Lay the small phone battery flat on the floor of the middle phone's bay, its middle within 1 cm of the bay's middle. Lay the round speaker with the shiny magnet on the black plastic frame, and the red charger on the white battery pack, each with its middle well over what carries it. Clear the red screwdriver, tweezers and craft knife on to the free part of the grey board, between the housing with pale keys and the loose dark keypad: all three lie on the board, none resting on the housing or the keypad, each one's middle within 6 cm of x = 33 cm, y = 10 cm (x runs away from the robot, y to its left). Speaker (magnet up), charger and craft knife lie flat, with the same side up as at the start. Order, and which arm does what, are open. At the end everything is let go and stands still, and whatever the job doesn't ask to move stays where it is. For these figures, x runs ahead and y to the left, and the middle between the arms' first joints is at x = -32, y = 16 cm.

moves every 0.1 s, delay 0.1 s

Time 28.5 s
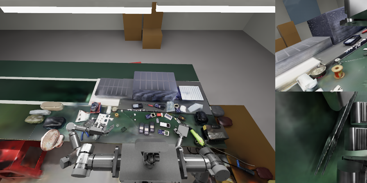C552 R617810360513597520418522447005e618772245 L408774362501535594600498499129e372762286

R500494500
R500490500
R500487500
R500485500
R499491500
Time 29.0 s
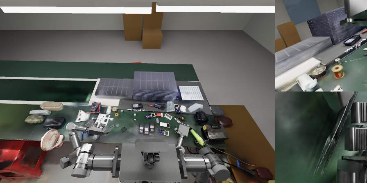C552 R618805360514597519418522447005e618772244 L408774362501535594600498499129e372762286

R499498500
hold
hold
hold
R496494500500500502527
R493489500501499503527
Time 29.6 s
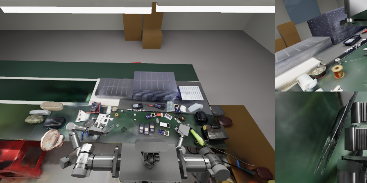C552 R617803360513597519418522446011e617772243 L408774362501535594600498499129e372762286

R485476499503499506510
R477464499503499508500
R476462500504498509500
R478465500504498509500
R487480500502499506500
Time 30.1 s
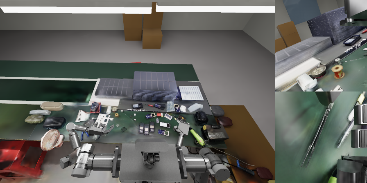C552 R607788360500597525418514445027e613772241 L408774362501535594600498499129e372762286

R495495500500500503500
R502505499
R507511500499501499500
R505508500
R501502500
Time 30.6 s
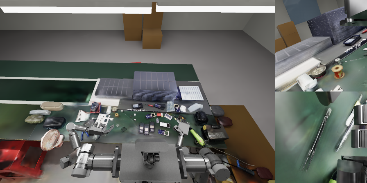C552 R606787359497597525417512445027e611772241 L408774362501535594600498499129e372762286

hold
hold
R505504500498501498500
R510508499497503496500
R516516499495506494500
R521523500494508492500
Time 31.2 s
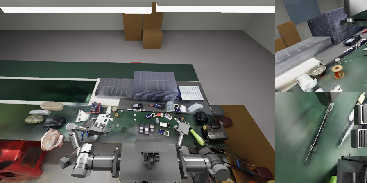C552 R609790359502598521416513447027e611772242 L408774362501535594600498499129e372762286

R517525500496506495500
R512525500498503498500
R509524500
R505522499
R503515499
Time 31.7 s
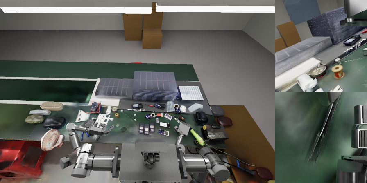C552 R616803359509598515413516453027e611772244 L408774362501535594600498499129e372762286

R501508500
R501505500
R500504500
R500503500
R500504500
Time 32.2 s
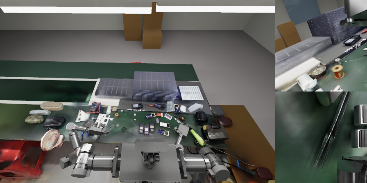C552 R616808359509598515413516453027e611773245 L408774362501535594600498499129e372762286

R500505500500500498492
R501506500500500498493
R501506500501500498489
R501506500501500497493
R501506499501501497493
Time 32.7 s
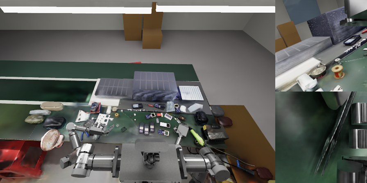C552 R616810360512598518414519453012e612773246 L408774362501535594600498499129e372762286

R500504499501501498495
R500500500500500500500
R500500500500500500507
R501495500501500500506
R501495500
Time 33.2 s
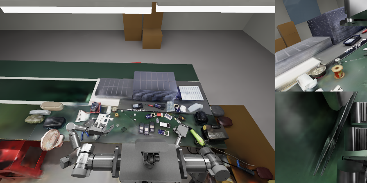C552 R616809359513598518414520453005e611773246 L408774362501535594600498499129e372762286

hold
hold
R501506500500500499500
R503512501499501498500
R502508500
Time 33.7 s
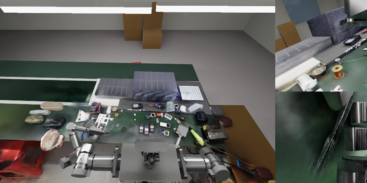C552 R616809359513597518414521453005e611773245 L408774362501535594600498499129e372762286

R500500500500500500500
R500500500
R499503499
hold
hold
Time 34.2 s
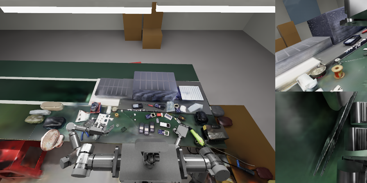C552 R615810358514597518414521453005e611773245 L408774362501535594600498499129e372762286

R503502502
R506505504499501499500
R504503502
R500500500500500500500
R500500500
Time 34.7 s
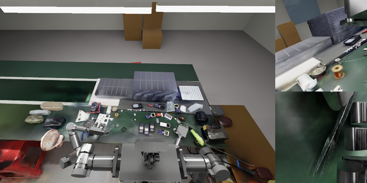C552 R615809358514597519414521453005e611773245 L408774362501535594600498499129e372762286

hold
hold
hold
R503503502499500499500
R506506504499501498500
R504504503
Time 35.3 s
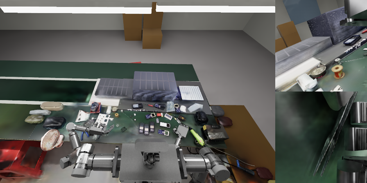C552 R616810359514597519414521454005e611773245 L408774362501535594600498499129e372762286

hold
R500500500
R500500500500500500500
hold
hold
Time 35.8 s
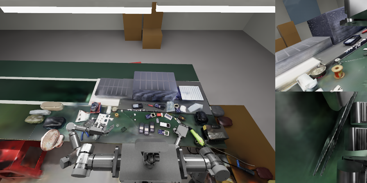C552 R616810359515597518414522454005e611773246 L408774362501535594600498499129e372762286

hold
R500489500
R500479500
R499487500
R499497500
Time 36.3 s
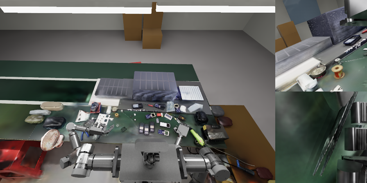C552 R617804359516597519414523454005e610773245 L408774362501535594600498499129e372762286

hold
hold
R496494500501500501527
R493488501501499503527
R486475502502499506510
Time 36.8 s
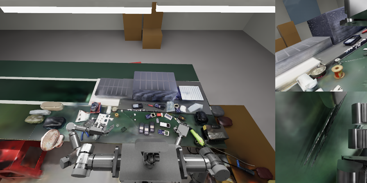C552 R615803359514597519414521454022e609772244 L408774362501535594600498499129e372762286

R479462503504499508500
R478461503504498508500
R479464502504498508500
R488480501503499506500
R496493501501500503500
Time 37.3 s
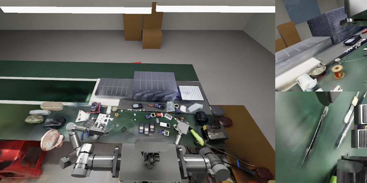C552 R605785360500597525413513452027e604772243 L408774362501535594600498499129e372762286

R502505500
R506512499498500499500
R505508499
hold
hold
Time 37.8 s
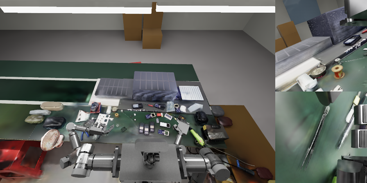C552 R606787360500597524413511453027e604772243 L408774362501535594600498499129e372762286

hold
R503503499499500499500
R507506498498499498500
R515514497496498495500
R521522496494497492500
R518529496495497494500
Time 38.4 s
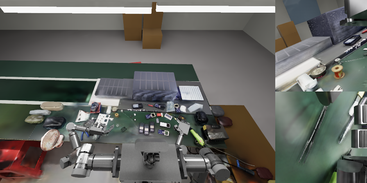C552 R611791359505598520414514450027e608772242 L408774362501535594600498499129e372762286

R515534496497498496500
R510527497499499498500
R504518499
R502512500
R501507500
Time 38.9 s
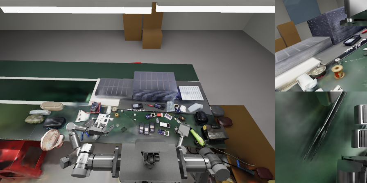C552 R616805357508598516417516447027e615771241 L408774362501535594600498499129e372762286

R500505500
R500504500
R501504500
R500504500
R500505500500500498492
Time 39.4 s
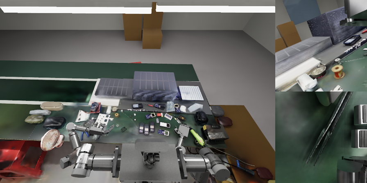C552 R616808357508598516417516447027e615772242 L408774362501535594600498499129e372762286

R500506500501500498492
R501505500501500498490
R501505500501500498493
R501505500501500498492
R501504500501500497495
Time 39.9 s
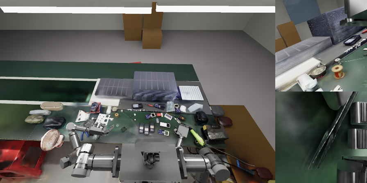C552 R616810358511598518417519447009e615772243 L408774362501535594600498499129e372762286

R500500500500500500500
R500500500500500500507
R499501499500500499506
hold
R500500500500500500505
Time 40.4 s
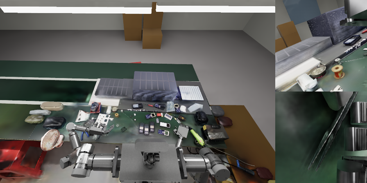C552 R616810357512598518417520448005e615772242 L408774362501535594600498499129e372762286

R500500500500500501506
R502502502501500500506
R504504503501500498505
R503502502500500499505
R500500500500500500505
R500500500
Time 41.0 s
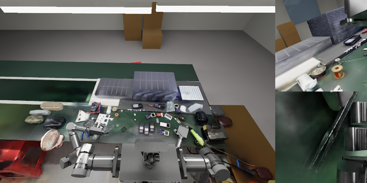C552 R616810357513597519417521448005e615772242 L408774362501535594600498499129e372762286

R502502500
hold
hold
hold
R501501500499500499500
R502501501
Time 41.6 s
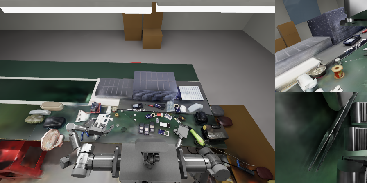C552 R616810357512597520417521448005e615772243 L408774362501535594600498499129e372762286

hold
R500500500
R500500500
hold
hold
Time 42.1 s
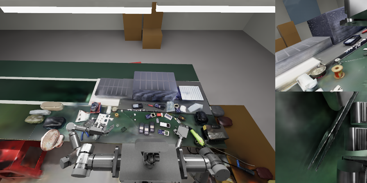C552 R616810357514597519418522448005e615772242 L408774362501535594600498499129e372762286

hold
R501501501
R503502503
R502501502
hold
R500498500
R500495500
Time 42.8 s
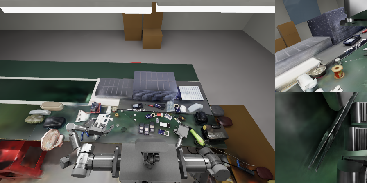C552 R616810358513597519417521448005e615772243 L408774362501535594600498499129e372762286

R500492500
R500489500
R499486500
R499485500
R500491500
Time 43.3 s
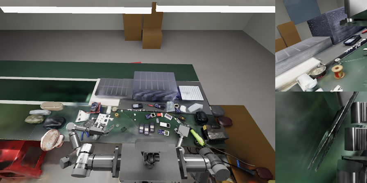C552 R617804358514597519417522448005e615772242 L408774362501535594600498499129e372762286

R500498500
hold
hold
R496494499501500501527
R492488499502500503527
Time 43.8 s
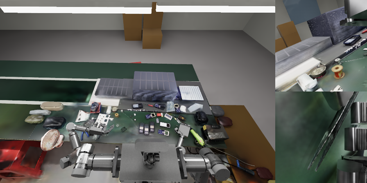C552 R616802358513597519417521448011e614771241 L408774362501535594600498499129e372762286

R485476500503499506510
R477464499504498508500
R475463499504498509500
R477464500503499509500
R486480500502499506500
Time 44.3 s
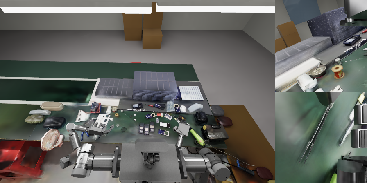C552 R606787357501597525416514447027e610771239 L408774362501535594600498499129e372762286

R495495500501499503500
R503506499499500500500
R506511500499501499500
R504508500
R502502500
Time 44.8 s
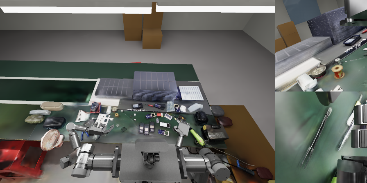C552 R605786357497597525416512447027e608770239 L408774362501535594600498499129e372762286

hold
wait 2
R503503500498500499500
R507506500497500498500
R514514500494501496500
R520522499491502495500
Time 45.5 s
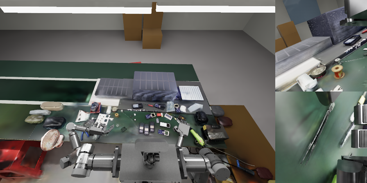C552 R608789357500598521416512447027e609771239 L408774362501535594600498499129e372762286

R518529499494502497500
R515534500496501498500
R510528500497500498500
R504518500
R502511500
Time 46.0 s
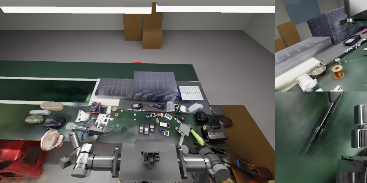C552 R615803357505599512416511448027e613771241 L408774362501535594600498499129e372762286

R501507500
R500504500
R500504500
R500504500
R500504500
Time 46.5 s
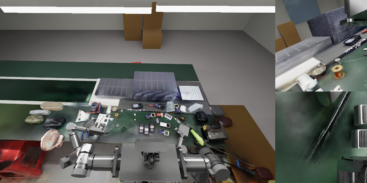C552 R615807357505599512416511447027e614771241 L408774362501535594600498499129e372762286

R500505500501500499492
R500505500501500498492
R501506500501500497491
R501505500502500498493
R501504500501500498491
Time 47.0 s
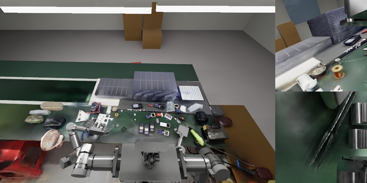C552 R615809357507599515416514447013e614772242 L408774362501535594600498499129e372762286

R500502500501500498495
hold
R500501500500500500507
R500498500500500500506
R500496500500500500505
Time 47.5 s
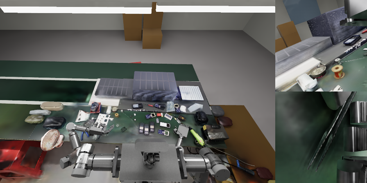C552 R615810357509598517416517448005e614772242 L408774362501535594600498499129e372762286

R500492499500500500505
R500489499500500500506
R500486500500500500506
R500485500500500500506
R499491500500500500506
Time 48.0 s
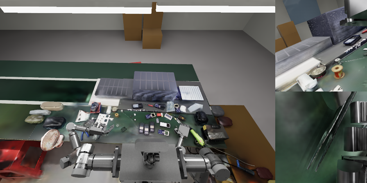C552 R616804357511598516416517448005e614771241 L408774362501535594600498499129e372762286

R499498500500500500506
R500500500500500501506e504501503
R500500500500500500506
R500500500500500500505
R500500500500500500505
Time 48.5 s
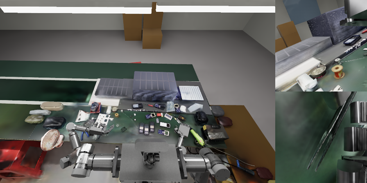C552 R616803357510598516416517448006e614771241 L408774362501535594600498499129e372762286

R500500500500500500506
R500500500500500500506
R497494500501500501528
R493489500501500502529
R485475501503499505511
R477463501505499507500
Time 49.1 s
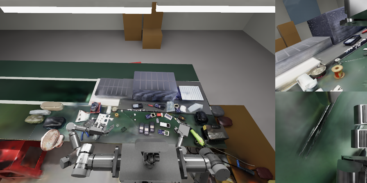C552 R613799357507598517416515448027e613771241 L408774362501535594600498499129e372762286

R477462501505499507500
R478464501505499507500
R487480500503499505500
R495495500501500503500
R502506500499500500500
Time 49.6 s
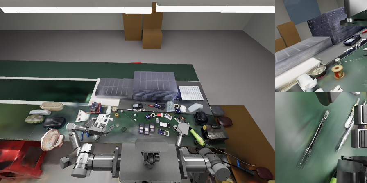C552 R603783358497597525416511447027e606771240 L408774362501535594600498499129e372762286

R505512500
R504508500
Re496499498
Re494499498
hold
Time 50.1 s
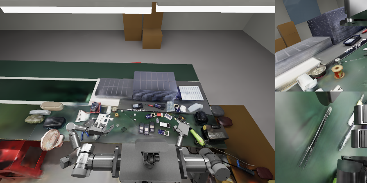C552 R605786358497597524416510447027e607771239 L408774362501535594600498499129e372762286

hold
hold
R503503499498501499500
R507506499497501498500
R514514499495501496500
R520522497492502494500
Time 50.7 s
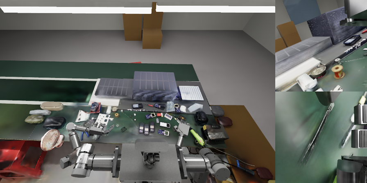C552 R607789357499598520415510448027e607771239 L408774362501535594600498499129e372762286

R518530497494502495500
R514534499497501498500
R510527499498500498500
R505519499
R502512500
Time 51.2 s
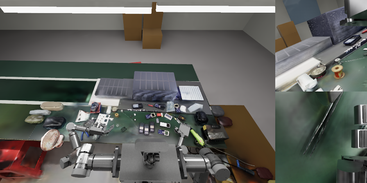C552 R615803356505599513415511449027e611771240 L408774362501535594600498499129e372762286

R500507500
R500505500
R500504500
R500504500
R500504500
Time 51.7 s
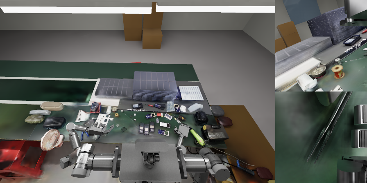C552 R615807356505599513415511448027e612771241 L408774362501535594600498499129e372762286

R500505500500500499492
R501506500501500498492
R501506499501500498491
R500505500501500498493
R500504500501500498492
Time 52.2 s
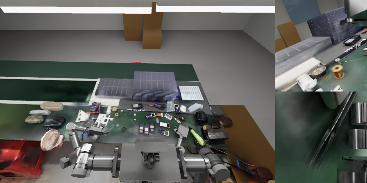C552 R615809356508599514415514449013e612771241 L408774362501535594600498499129e372762286

R500502500501500498495
hold
R500501499500500500506
R501498499500500500506e504500501
R500495499500500500506
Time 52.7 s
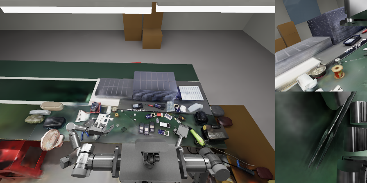C552 R615809356510598516416517449005e612771241 L408774362501535594600498499129e372762286

R500491500500500500507
R500489500500500500507
R500487500500500500505
R499484500
R499491500500500501506
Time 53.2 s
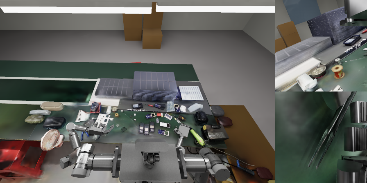C552 R616804356511598515416517449006e613771241 L408774362501535594600498499129e372762286

R500499500500500501506
R500500500500500500506
R500500500500500500506
R500500500500500500506
R496494500501500501529
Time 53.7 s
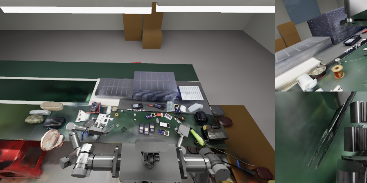C552 R615802356510598515415517449005e612771240 L408774362501535594600498499129e372762286

R493488500502499502529
R485475501503499504511
R478465502505499506500
R477462502506499508500
R478464501505499507500
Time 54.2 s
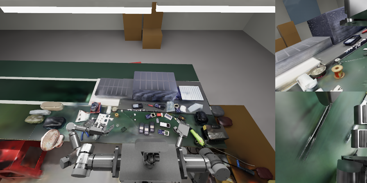C552 R608791356502598521415513449027e609771239 L408774362501535594600498499129e372762286

R487480501503499505500
R496495500
R502506500
R506512500498500499500
R504508500e497498498
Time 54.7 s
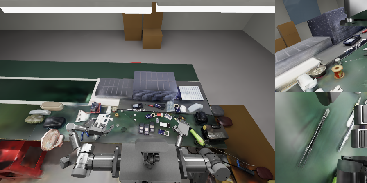C552 R604785357497597525415510448027e605770239 L408774362501535594600498499129e372762286

Re494498497
hold
hold
hold
R504503499499501499500
R507506498498501498500
